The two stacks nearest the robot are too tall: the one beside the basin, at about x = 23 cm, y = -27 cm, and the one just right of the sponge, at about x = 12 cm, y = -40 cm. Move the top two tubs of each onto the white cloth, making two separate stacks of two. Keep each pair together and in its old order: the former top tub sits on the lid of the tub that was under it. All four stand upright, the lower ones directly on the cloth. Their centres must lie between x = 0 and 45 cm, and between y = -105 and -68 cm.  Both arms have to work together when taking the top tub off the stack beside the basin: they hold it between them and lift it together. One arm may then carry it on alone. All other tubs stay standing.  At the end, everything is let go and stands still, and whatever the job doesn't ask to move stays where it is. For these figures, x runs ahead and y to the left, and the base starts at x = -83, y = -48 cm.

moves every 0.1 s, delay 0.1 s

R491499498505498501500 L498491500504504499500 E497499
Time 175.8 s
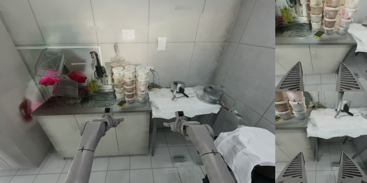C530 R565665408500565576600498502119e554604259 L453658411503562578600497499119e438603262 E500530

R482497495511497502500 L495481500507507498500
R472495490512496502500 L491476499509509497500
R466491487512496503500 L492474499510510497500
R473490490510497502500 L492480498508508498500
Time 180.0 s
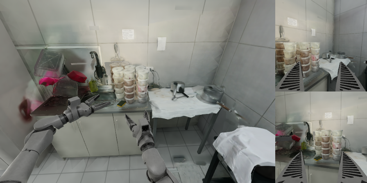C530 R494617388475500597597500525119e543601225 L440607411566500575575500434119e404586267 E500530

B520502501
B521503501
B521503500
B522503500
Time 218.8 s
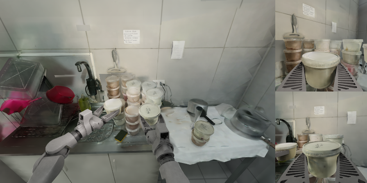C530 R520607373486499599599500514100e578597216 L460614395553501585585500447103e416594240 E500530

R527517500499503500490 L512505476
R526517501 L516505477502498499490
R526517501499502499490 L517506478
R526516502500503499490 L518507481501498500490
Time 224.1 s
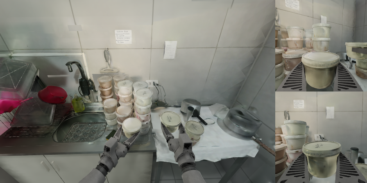C530 R545624378494500600600500506100e581596219 L485634374544500590590500456103e433599222 E500530

B502478500
B502478500
B502478500
B501478500
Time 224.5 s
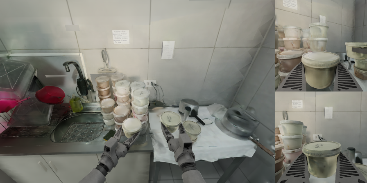C529 R549625376497500600600500503100e581597216 L489634373545500589589500455103e433599222 E500530

B501478500
B501478500
B501478500
B501478500
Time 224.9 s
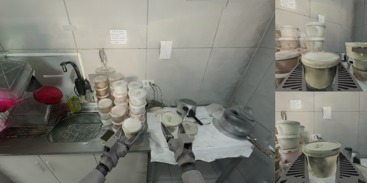C530 R549626375496500600600500504100e583598215 L489636371545500589589500455103e434601220 E500530

B502478500
B502478500
B502478500
B502477500
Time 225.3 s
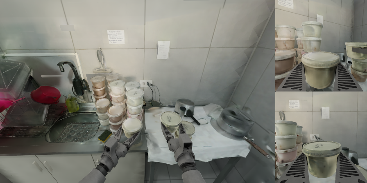C530 R549626375496500600600500504100e582598215 L489635371545500589589500455103e434600220 E500530

B501477500
B501477500
B501478500
B501478500
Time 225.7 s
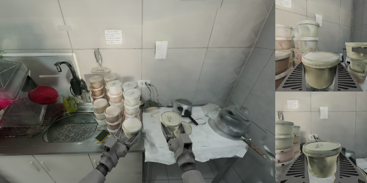C529 R551624377495500600600500505100e586596218 L492634373544500590590500456103e438599222 E500530

B501478500
B502478500
B502478500
B502478500
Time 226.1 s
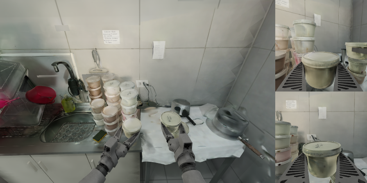C530 R549626370495500600600500505100e584598211 L489636366544500590590500456103e435601215 E500530

B502478500
B501478500
B501478500
B501478500
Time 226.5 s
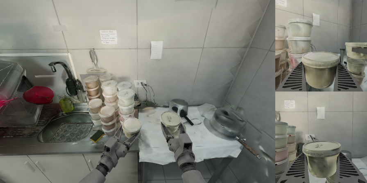C530 R553627374496500600600500504100e587599214 L493637370545500589589500455103e438602219 E500530

B501478500
B501478500
B502483500
B502488500
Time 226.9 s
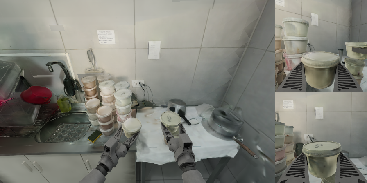C530 R549627372497500600600500503100e581598212 L489636369546500589589500454103e432601218 E500530

B502492500
hold
hold
hold
